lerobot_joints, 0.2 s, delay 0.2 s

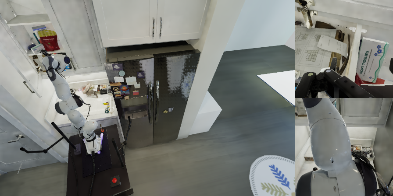R joints -12 -12 19 -88 68 137 16, 617 209 788, 69 71 -11, -5 20 98, 84. Camera -940 -346 1503, 65 -24 -72, -34 -94 0
{"j1.pos": -12.0, "j2.pos": -11.5, "j3.pos": 19.0, "j4.pos": -87.6, "j5.pos": 68.0, "j6.pos": 137.5, "j7.pos": 16.0, "grip.pos": 92}

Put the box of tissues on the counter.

{"j1.pos": -9.4, "j2.pos": -4.9, "j3.pos": 21.8, "j4.pos": -80.1, "j5.pos": 71.0, "j6.pos": 143.2, "j7.pos": 23.1, "grip.pos": 92}
